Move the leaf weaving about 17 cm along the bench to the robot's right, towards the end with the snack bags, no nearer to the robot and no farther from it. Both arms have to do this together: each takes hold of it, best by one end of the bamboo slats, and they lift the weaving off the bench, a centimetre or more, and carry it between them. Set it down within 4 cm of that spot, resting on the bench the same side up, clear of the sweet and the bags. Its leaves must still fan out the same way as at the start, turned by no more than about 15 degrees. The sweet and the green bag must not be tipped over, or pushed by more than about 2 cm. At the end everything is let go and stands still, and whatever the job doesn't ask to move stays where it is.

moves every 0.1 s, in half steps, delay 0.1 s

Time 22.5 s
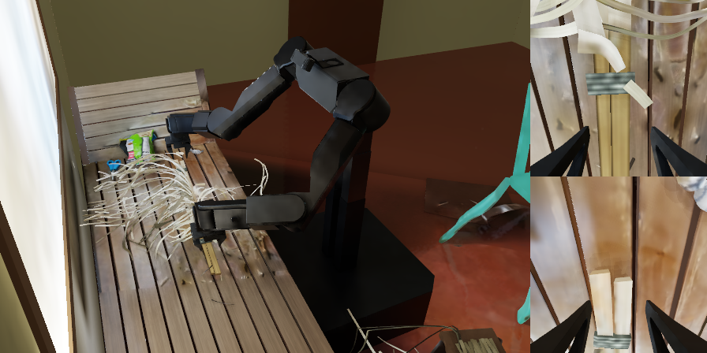C534 R414788715503600498596498528053e474731673 L460777562501599516596495526057e524712524

R483462503506502507500 L485462474496498509500
R485482494 L495488482
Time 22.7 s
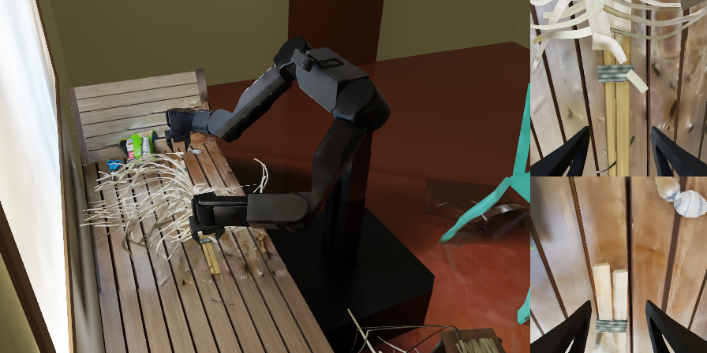C534 R414785716501600500596499527053e475731671 L459773561499599515596497527057e525710522

R485484494 L498492484
R486484492 L499492482
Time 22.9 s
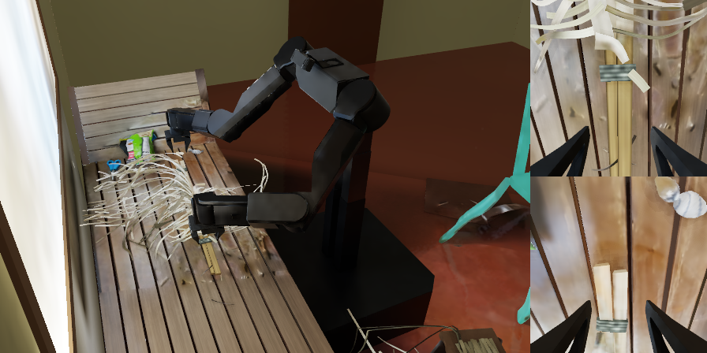C534 R414785716501600500596499527053e475731671 L458773561498599515596498526057e525710522

R486484492 L499492482
R488486492 L498492484
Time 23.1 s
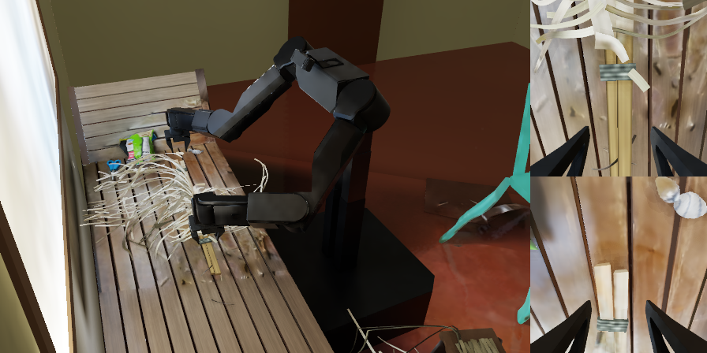C534 R413784716501600500596499527053e474730671 L458773560498599515596498527057e525710522

R492492494 L498494490
R497496497 L497494497
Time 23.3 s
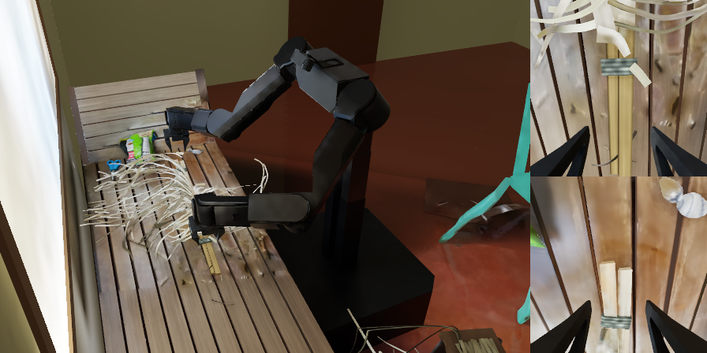C534 R412783716500600500596500527053e474730671 L459773559497599515596499527057e525710522

L496496498
L497496497
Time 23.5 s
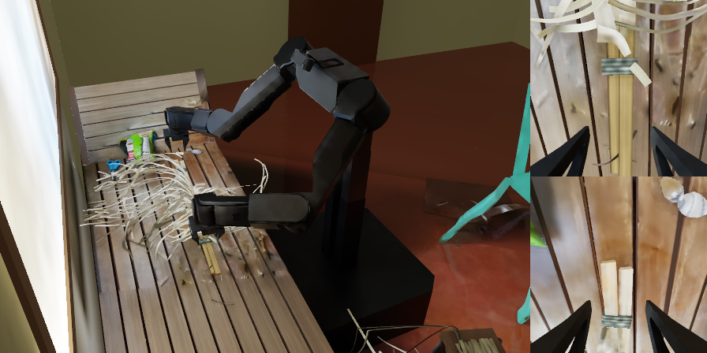C534 R412783716500600500596500527053e474730670 L458772559497599514596499527057e525710521

L499498497
hold
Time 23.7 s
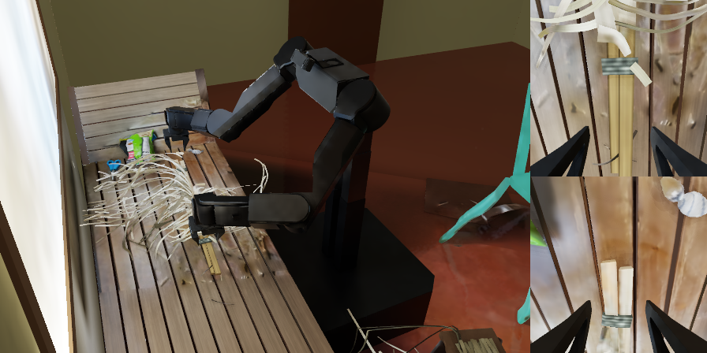C534 R412783716499600500596500527053e474730670 L458772559497599514596499527057e525710521

hold
hold
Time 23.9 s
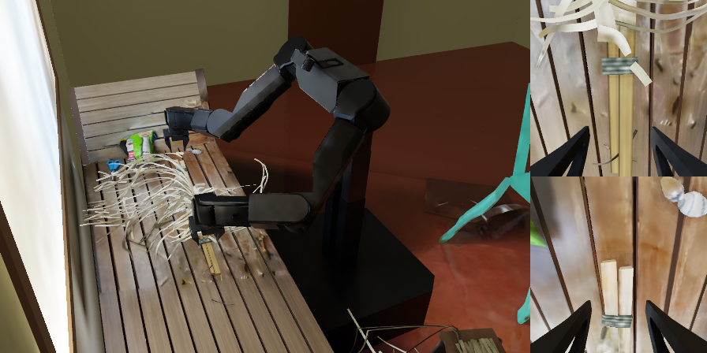C534 R412783716499600500596500527053e474730670 L458772559497599514596499527057e525710521

hold
hold
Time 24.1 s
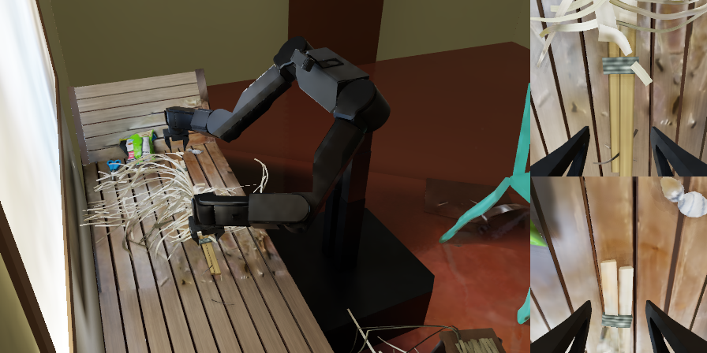C534 R412783716499600500596500527053e474730670 L458772558497599514596499527057e525710521

hold
hold
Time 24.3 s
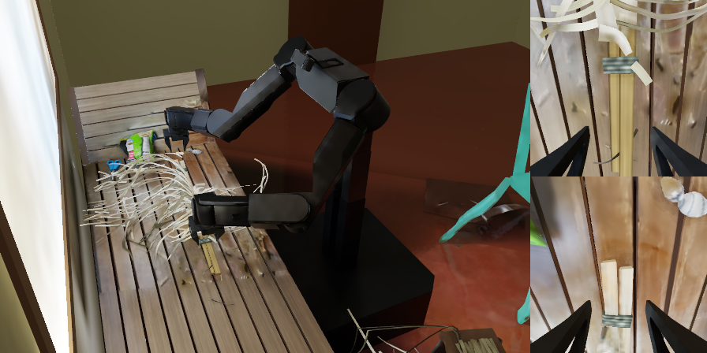C534 R412783716499600500596500527053e474730670 L458772558497599514596499527057e525710521

hold
hold
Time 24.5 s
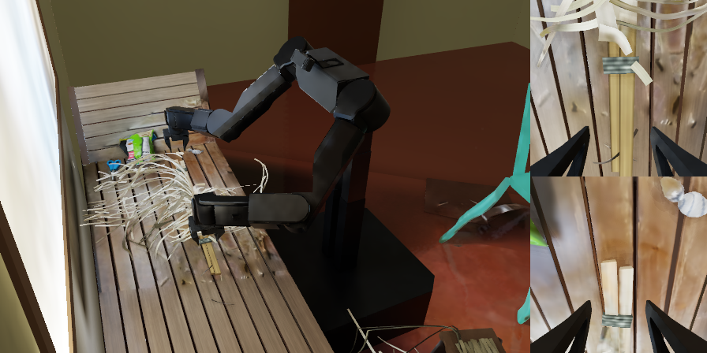C534 R412783716499600500596500527053e474730670 L458772558497599514596499527057e525710521

hold
hold
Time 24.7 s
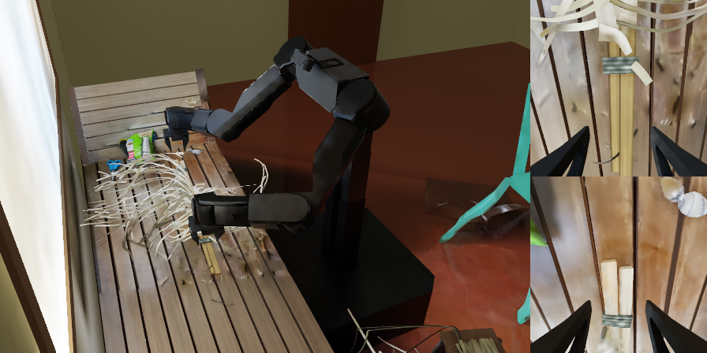C534 R412783716499600500596500527053e474730670 L458772558497599514596499527057e525710521

done
